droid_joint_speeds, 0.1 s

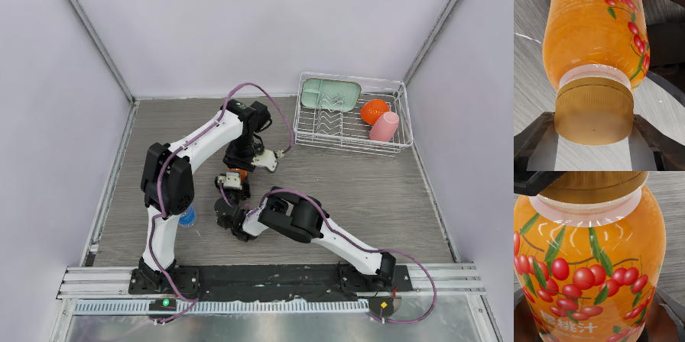R joints 68 149 80 70 76 -2, 345 101 22, 99 -14 0, -14 -99 1, 57. L joints -36 122 109 -76 -2 75, 352 101 109, 2 2 -100, -93 36 -1, 39. Camera -115 16 852, 50 2 -87, -1 -100 -2

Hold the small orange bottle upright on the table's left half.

[0.00, 0.00, 0.00, 0.00, 0.00, 0.00, 0.51, 0.00, -0.02, -0.03, 0.01, 0.00, 0.00, 0.63]
